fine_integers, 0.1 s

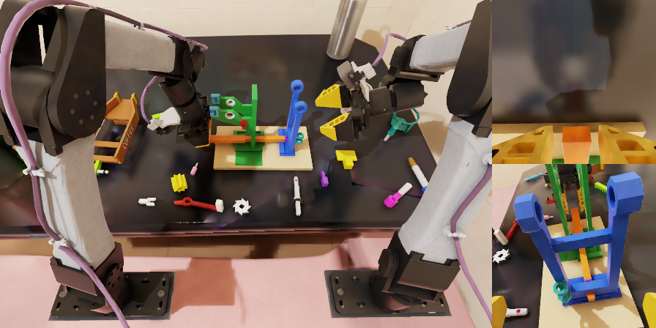R 345 -167 126, 4 94 -34, 98 -10 -15, 93. L 359 109 32, 1 -23 -97, 100 -1 1, 26. Camera -81 11 547, 57 -1 -82, -1 -100 0
34465,-16664,12581,-15858,-12920,-9489,9290,35915,10866,3213,21092,20816,-2371,2643

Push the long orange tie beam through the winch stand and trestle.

34486,-16689,12582,-15861,-12936,-9493,9260,35947,10450,3354,21009,20575,-2781,2587
